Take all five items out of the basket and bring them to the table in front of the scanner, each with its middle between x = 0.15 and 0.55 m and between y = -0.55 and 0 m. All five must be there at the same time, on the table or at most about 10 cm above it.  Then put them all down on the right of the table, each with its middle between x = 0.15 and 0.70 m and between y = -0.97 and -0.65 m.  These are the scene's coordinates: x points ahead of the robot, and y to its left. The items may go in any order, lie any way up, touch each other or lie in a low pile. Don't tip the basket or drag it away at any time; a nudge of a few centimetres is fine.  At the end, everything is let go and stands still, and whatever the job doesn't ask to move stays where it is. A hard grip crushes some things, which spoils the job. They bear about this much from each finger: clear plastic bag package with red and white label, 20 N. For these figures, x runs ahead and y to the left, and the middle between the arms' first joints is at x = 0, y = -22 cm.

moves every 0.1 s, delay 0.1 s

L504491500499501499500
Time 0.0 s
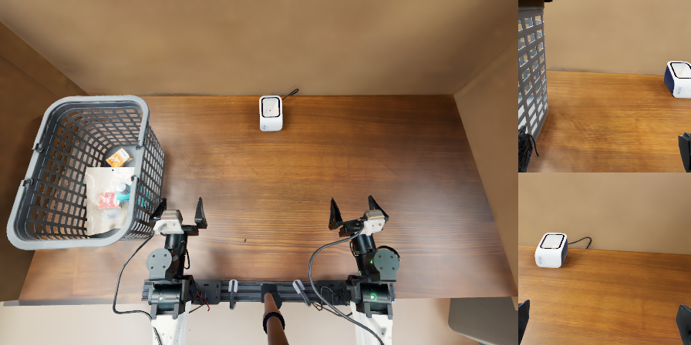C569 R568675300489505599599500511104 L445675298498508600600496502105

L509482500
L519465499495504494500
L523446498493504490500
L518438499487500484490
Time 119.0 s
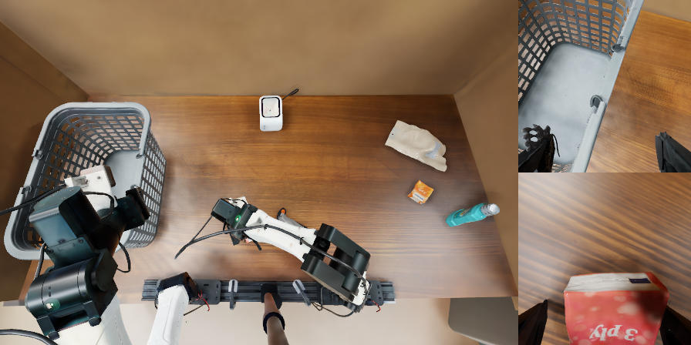C569 R492719282497600508591499541078 L426632288475569568594500535072

R505504497
R503502499
hold
hold
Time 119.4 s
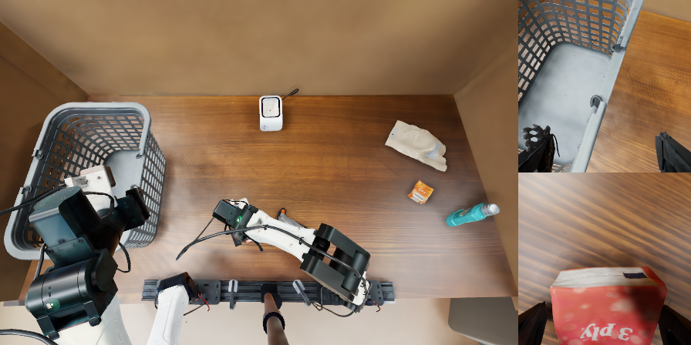C569 R492720281498600507591498542078 L426632288475569568594500535072

R501501499499500500466
R501501499499500500466
R502500499500500499484
R503500500500500499494
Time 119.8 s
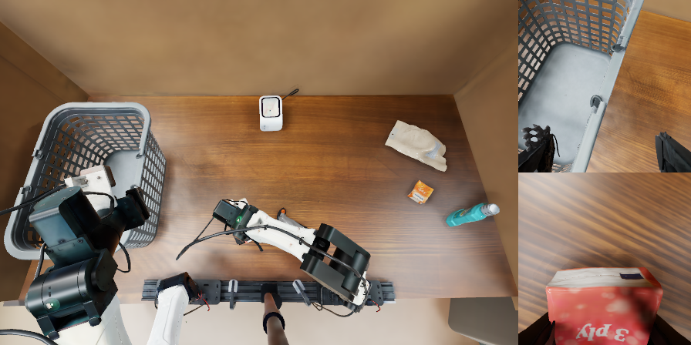C569 R492720281497600507591499542050 L426632288475569568594500535072

R503500500500500499495
R502500500500500499495
R502501500500500499505
R502500500
R502500500
hold
R501490500
R501480500
R505466504501502500500
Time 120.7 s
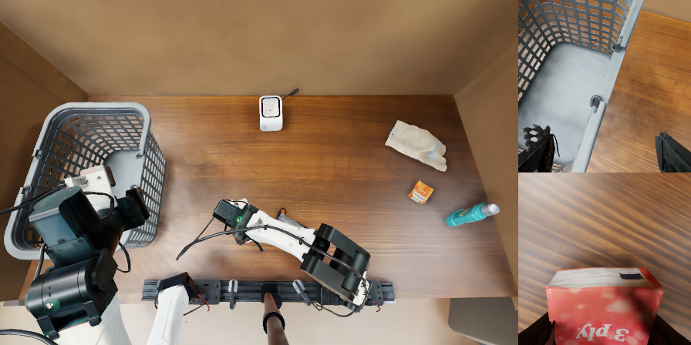C569 R494720280501600505591497542050 L426632288475569568594500535072

R502453510502503504500
R510448522505509508500
R522450532506515510500
R543462537506522508500
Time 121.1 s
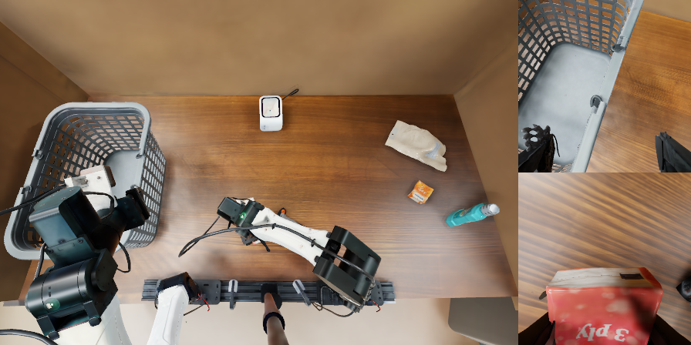C569 R501711281504600504592495538050 L426632288475569568594500535072

R561476535504527505500
R570484533503530503500
R571485534503533503500
R570486534504534503500
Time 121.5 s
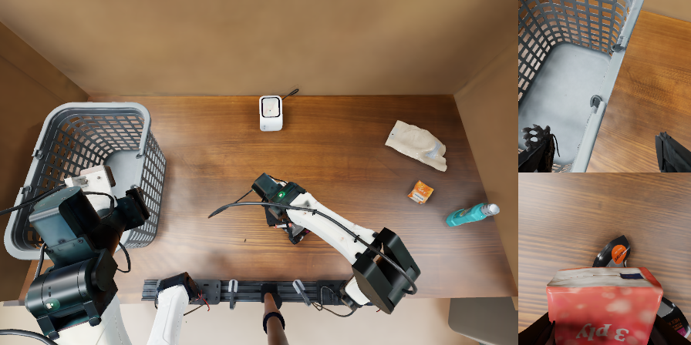C569 R522706292503600505599497511050 L426632288475569568594500535072

R570487535504536502500
R571489534504536502500
R572490534504537502500
R572490533504536501500
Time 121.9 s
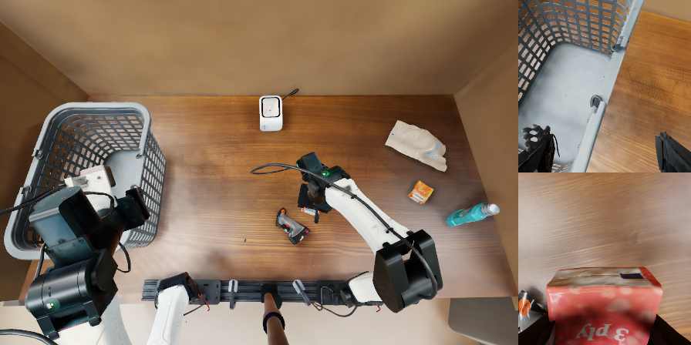C569 R551705304505600503594497466050 L426632288475569568594500535072

R572489535504535501500
R571489539505533500500
R572490543505532500500
R573490542505530500500
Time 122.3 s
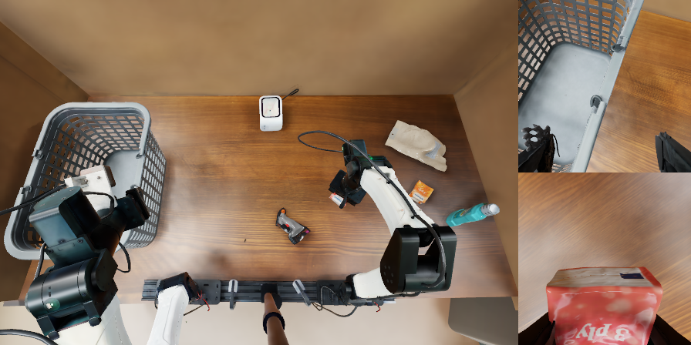C569 R576705313506600501575496434050 L426632288475569568594500535072

R574491543505529499500
R575492543505527499500
R576493542505526499500
R574495540505523499500
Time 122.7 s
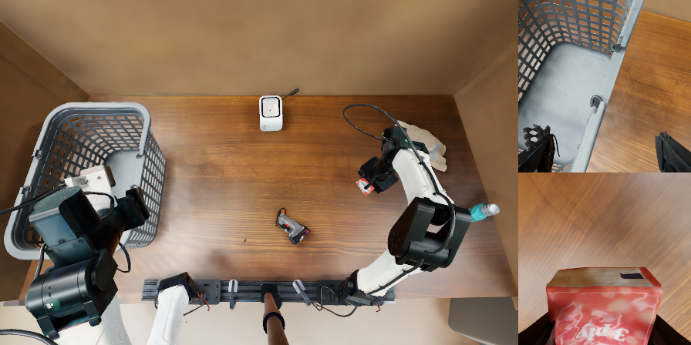C569 R598706323506600499555496417050 L426632288475569568594500535072

R570497538505521498500
R559504533505517498500
R551511529505515498500
R534517521504511498500
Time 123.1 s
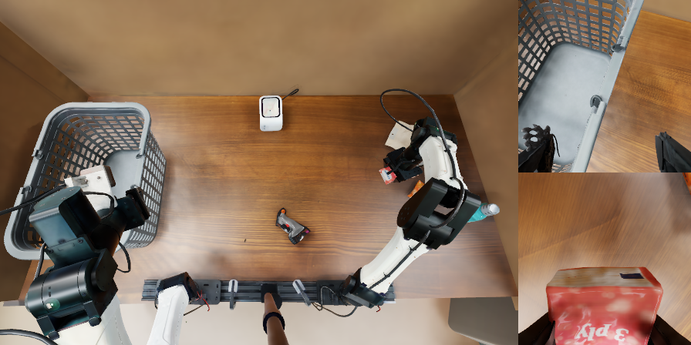C569 R622710333506600499536496407050 L426632288475569568594500535072

R523521515504508498500
R513517512504505498500
R509514510504504498500
R507513505502504499500
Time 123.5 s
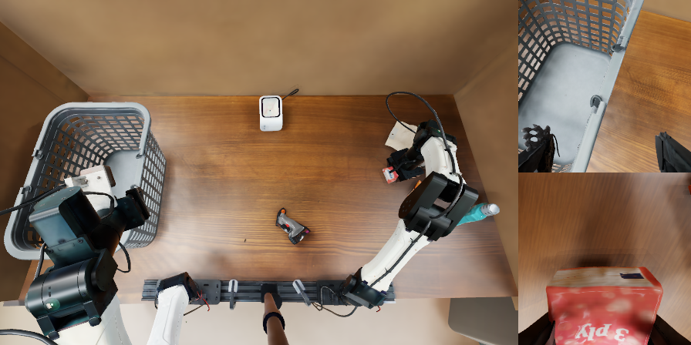C569 R625717335507600499533497406050 L426632288475569568594500535072

R505513502501504500500
R505509502501504500500
R506504503502504499500
R506502503502504499500
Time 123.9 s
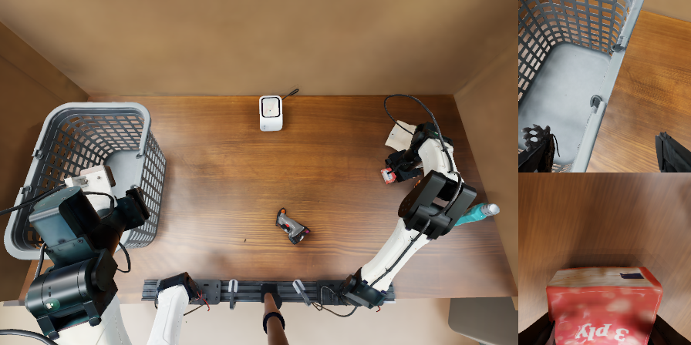C569 R625720336506600499533497406050 L426632288475569568594500535072

R506502503502504499500
R506502503502504499500
R506502503502504499500
R506502503502504499500
R506502503502504499500
R506502503502504499529
R506502503502504499529
R505502503502504499515
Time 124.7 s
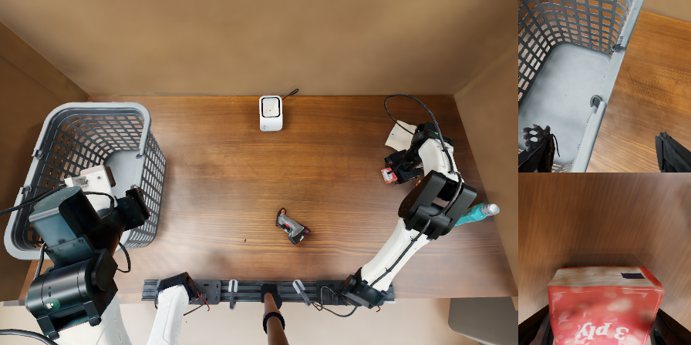C569 R626720336507600499532497405070 L426632288475569568594500535072

R503502501501503500500
R503502501
R503502501
R502492501
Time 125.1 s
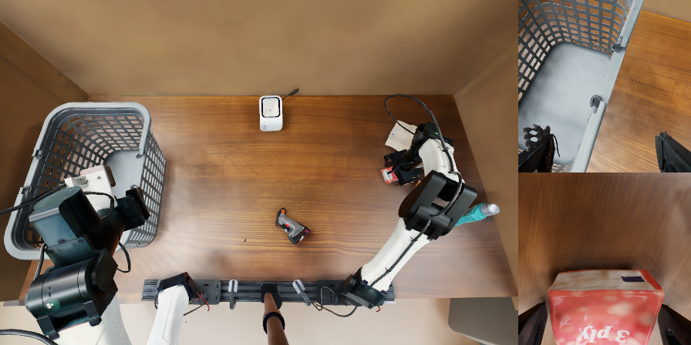C569 R626720336507600500531498405077 L426632288475569568594500535072

R501482500
R499465500
R498448502502499499500
R488441503506493497500
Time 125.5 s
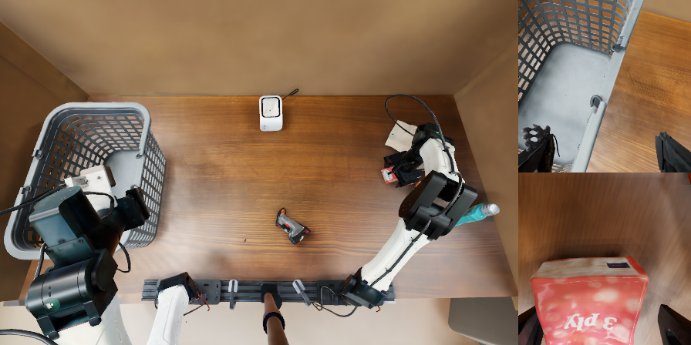C569 R625717333504600494530493405077 L426632288475569568594500535072

R477439500508488497500
R456444487507478497500
R436455478505470499500
R425467472504463500500
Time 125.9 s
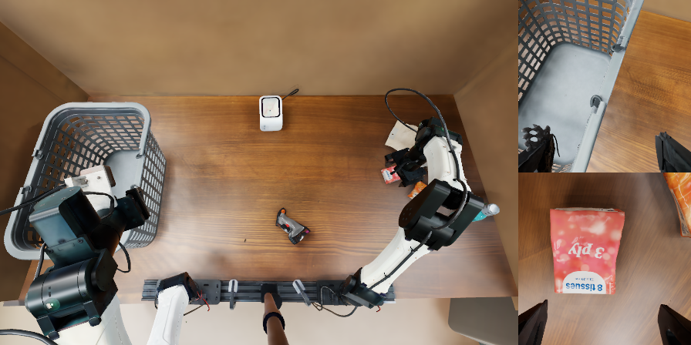C569 R617706329506600497539495408077 L426632288475569568594500535072

R424472472505461500500
R425474471505459500495
R425475471505458501495
R428477472505457502500
